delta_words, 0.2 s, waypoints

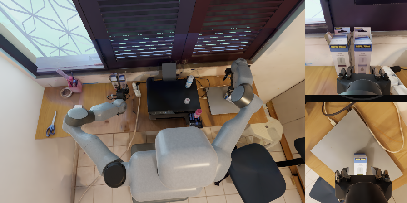R 611 1172 567, 21 97 -14, 57 0 82, 72. L -249 1218 661, -7 48 87, 100 0 8, 52. Camera 1284, 0 92 39, 100 0 0

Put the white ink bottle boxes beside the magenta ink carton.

R right 11 down 31 near 6 cw 1 close 1 L right 1 up 1 away 1 tipaway 0 open 12
